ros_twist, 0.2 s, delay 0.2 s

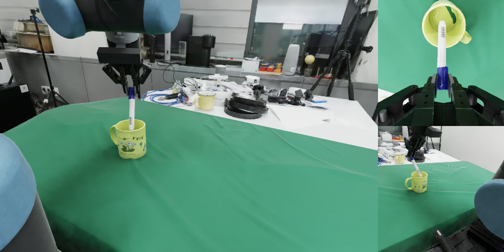R 449 190 193, 34 21 -92, -52 85 0, 16. Camera -22 -206 352, 83 36 -42, 41 -91 4

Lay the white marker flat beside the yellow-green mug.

twist: {linear: {x: 0.035, y: 0.016, z: 0.036}, angular: {x: -0.19, y: 0.33, z: -0.14}}
gripper: {position: 0.000}
